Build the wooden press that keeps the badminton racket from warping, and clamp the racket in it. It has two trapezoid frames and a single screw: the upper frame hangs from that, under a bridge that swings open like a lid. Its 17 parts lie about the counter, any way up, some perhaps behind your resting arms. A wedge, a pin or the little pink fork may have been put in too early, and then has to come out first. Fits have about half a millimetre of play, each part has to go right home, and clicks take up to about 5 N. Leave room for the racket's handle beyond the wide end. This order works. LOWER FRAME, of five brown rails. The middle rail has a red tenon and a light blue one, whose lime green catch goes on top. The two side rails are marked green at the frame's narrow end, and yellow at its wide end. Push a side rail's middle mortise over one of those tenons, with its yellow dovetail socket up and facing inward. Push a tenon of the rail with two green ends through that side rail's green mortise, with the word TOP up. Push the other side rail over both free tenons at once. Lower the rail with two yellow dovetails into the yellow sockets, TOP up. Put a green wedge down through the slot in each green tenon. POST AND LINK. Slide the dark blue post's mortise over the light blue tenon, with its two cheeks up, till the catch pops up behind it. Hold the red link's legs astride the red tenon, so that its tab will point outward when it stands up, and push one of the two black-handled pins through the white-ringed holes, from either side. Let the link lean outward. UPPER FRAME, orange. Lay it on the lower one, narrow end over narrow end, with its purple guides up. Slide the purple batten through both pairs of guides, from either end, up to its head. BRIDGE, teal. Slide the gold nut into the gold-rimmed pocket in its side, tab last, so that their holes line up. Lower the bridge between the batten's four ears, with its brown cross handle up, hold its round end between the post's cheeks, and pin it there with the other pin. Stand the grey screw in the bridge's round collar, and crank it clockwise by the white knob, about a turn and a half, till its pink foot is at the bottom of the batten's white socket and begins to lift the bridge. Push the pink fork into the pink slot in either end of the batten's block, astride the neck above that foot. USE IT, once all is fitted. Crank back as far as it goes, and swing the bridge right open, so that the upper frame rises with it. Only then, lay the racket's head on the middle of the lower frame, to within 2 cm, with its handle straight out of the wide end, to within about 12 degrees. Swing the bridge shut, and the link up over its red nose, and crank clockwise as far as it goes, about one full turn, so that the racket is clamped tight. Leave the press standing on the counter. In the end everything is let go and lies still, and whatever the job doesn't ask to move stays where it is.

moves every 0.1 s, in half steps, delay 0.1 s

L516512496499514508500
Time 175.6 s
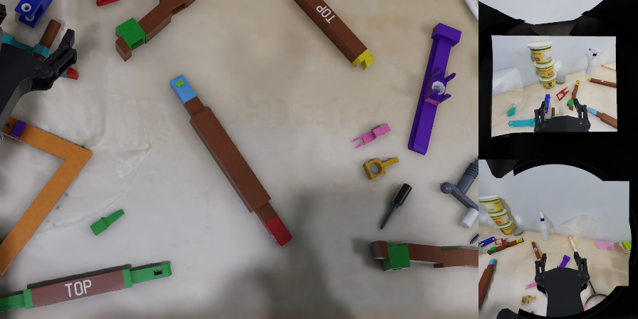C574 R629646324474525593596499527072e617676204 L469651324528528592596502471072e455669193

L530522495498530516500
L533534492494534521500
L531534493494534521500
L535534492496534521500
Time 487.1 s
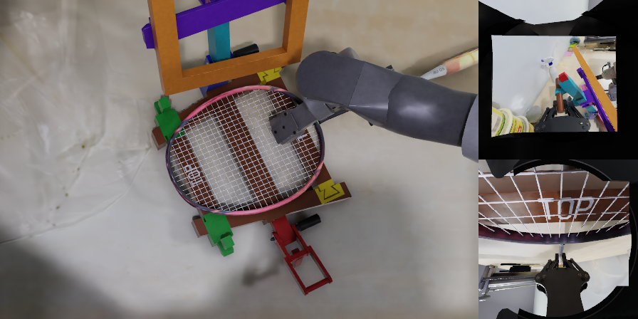C574 R593704328555580526456501590009e609602276 L508643356580539546543515411017e434611248

R500498502
hold
hold
hold
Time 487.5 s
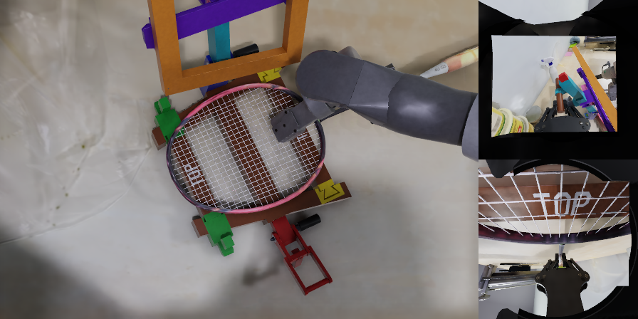C574 R593703328555579526456501590009e609602276 L508643356580539546543515411017e434611248

hold
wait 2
R504506500
R506510499
R508512497
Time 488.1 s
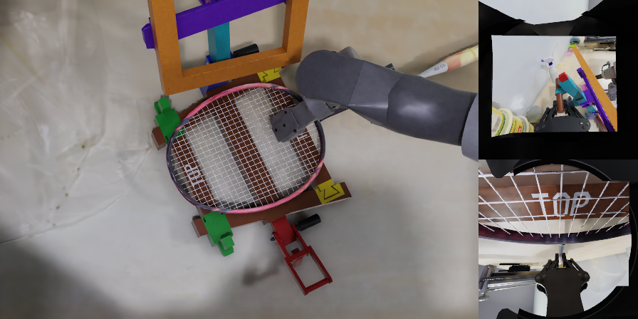C574 R593704329555579527456500590009e608602276 L508643356580539546543515411017e434611248

R508510497
R506506499
R504504500
R502504500
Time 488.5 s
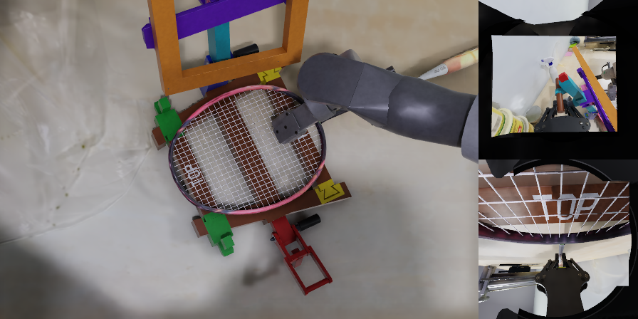C574 R594705328555579526456500590009e609602276 L508643356580539546543515411017e434611248

hold
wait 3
R502502498500502500515
R502502498500502500515
R500500498500500500513
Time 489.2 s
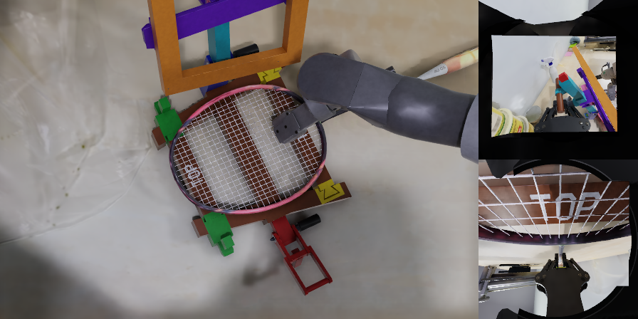C574 R594705329555579526456500590015e609603276 L508643356580539546543515411017e434611248

hold
hold
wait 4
R492474497
R485448492
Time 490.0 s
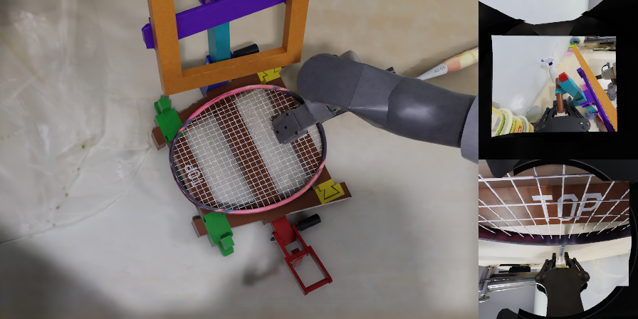C574 R594705328555579526456500590023e610602276 L508643356580539546543515411017e434611248

R476436482503496510500
R475438473504492518500
R480458462503486526500e572442478
R481476456504482534500e590458472
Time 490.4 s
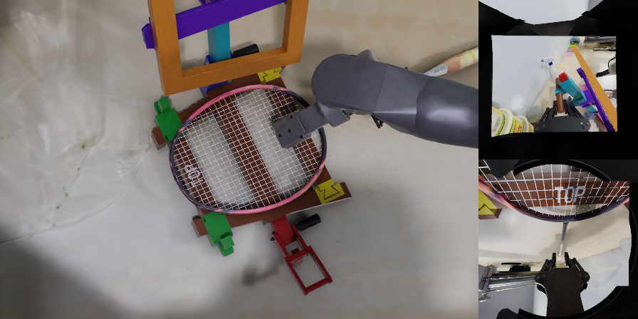C574 R590694323547583529453495588023e616593274 L508643356580539546543515411017e434611248

R489484455505484530500 L512486477494500497490
R489488457503486528500 L523470453487500493490
R488492463503486524500 L530464446487502493490
R490492467503488524500 L532468444487502493490
